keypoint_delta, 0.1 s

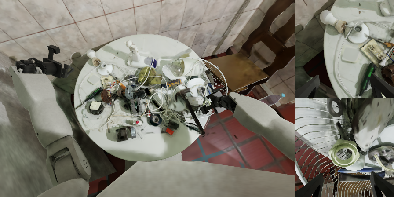R 384 816 280, 2 96 27, -46 -23 86, 65. L -430 666 426, 24 79 56, 92 0 -39, 72. Base. Head 0 69. Camera 914, 0 94 35, 100 0 0

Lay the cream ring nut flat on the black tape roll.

R500499501502502498497499505 L500500500503501498495500502 B500500500
